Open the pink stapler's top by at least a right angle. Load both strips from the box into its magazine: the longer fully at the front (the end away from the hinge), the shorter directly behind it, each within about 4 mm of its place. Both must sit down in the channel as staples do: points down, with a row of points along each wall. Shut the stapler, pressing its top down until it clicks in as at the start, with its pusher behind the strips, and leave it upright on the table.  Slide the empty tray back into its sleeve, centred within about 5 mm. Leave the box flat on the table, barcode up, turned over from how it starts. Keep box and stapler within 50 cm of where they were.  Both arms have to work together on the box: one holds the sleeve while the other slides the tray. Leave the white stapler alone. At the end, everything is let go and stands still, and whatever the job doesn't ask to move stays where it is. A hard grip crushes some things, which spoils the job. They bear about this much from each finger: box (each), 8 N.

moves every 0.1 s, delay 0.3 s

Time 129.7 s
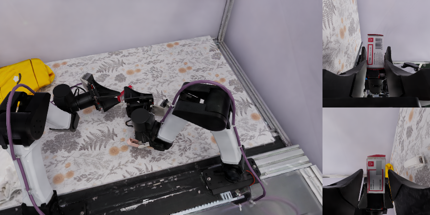C555 R466664381486501599502600499054 L459665376589501546500400502037

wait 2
R504500489
R507500478
R513501467
R516500461
R516501473502498495500
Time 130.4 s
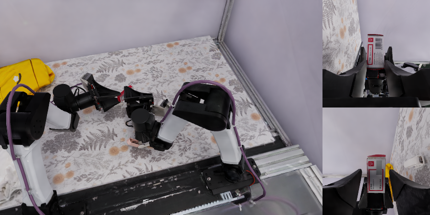C555 R466665380485502599502600499058 L459665376589501546500400502037

R516502486503495490500
R513504498505492484500 L498502500506501506500
R510505502505488480500 L495506499511502512500
R506506505506485478500 L493509498516504517500
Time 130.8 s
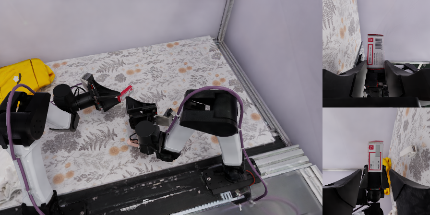C555 R470665368481501598506600500058 L459665376589501545500400502037

R504507505506483477500 L492511497518504519500
R502508504506481476500 L493515496519506520500
R500510502505480475500 L492520495518507520500
R500512501505480474500 L492522494518509519500
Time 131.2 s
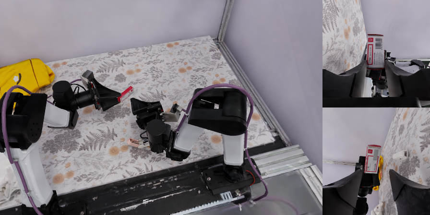C555 R475666370472501596524597506058 L459665376590506542512401489037

R500515500505480472500 L492521493518510519500
R501521500504480471500 L493521492519510518500
R502523499504479470500 L493519491520511517500
R503523499504479470500 L494519490521511517500
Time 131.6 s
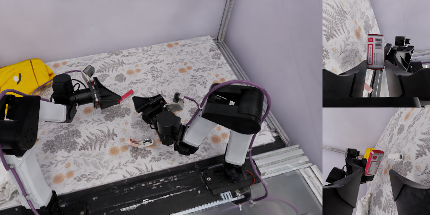C555 R477665372458502591540590516058 L459668375591515537528409469037

R504524498504479470500 L495518489521512516500
R504525497503479470500 L496518488522512515500
R504526497503479470500 L496517489522512515500
R504524497503479471500 L497517489523512514500
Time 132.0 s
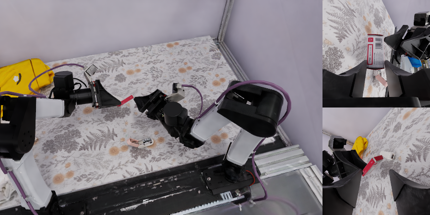C555 R479667374446509584557577528058 L457672374591524533539424448037

R503520499504479472500 L498516490523512514500
R502515500504479474500 L498516491524511513500
R501511501505479475500 L497516492524511513500
R501511501505479475500 L497518491524510512500
